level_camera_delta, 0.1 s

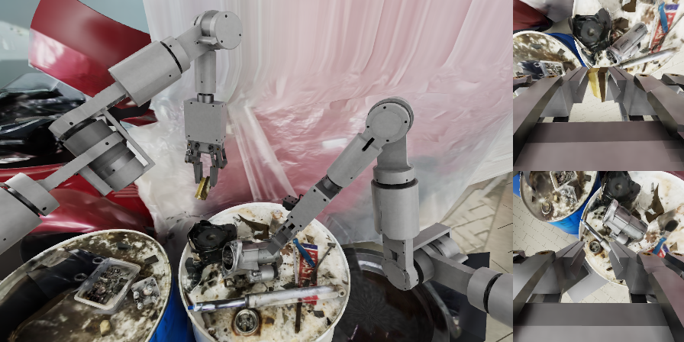R 48 466 367, -42 90 8, 60 21 77, 34. L -137 393 519, -9 99 -14, 98 6 -21, 28. Base. Camera 786, -1 58 82, 100 1 0

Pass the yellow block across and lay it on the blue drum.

R500500500500500500502 L486485514502515501472
